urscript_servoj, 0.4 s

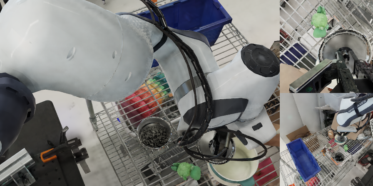R joints 5 40 -7 -97 7 136 32, 673 -13 113, -1 2 -100, 62 78 1, 16. Camera 365 -259 904, 20 49 -85, 92 -39 0
servoj([0.0846, 0.6967, -0.1227, -1.6994, 0.1288, 2.3674, 0.5653])
rq_move(208)

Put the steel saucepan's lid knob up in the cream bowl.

servoj([0.0555, 0.8108, -0.1299, -1.5254, 0.1188, 2.3086, 0.5509])
rq_move(255)
